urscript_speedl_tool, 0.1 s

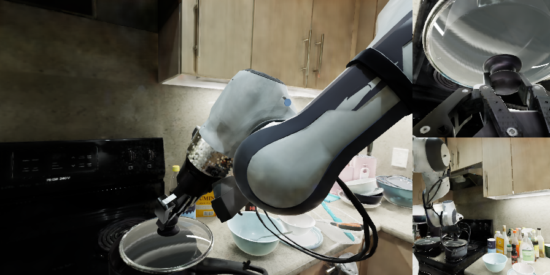R -75 226 410, -47 83 30, -55 -1 -84, 35. Camera 442, 0 11 99, 100 -3 0

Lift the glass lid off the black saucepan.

speedl(in_tool([0.000, 0.000, 0.000, 0.00, 0.00, 0.00]), a=5)
rq_move(255)
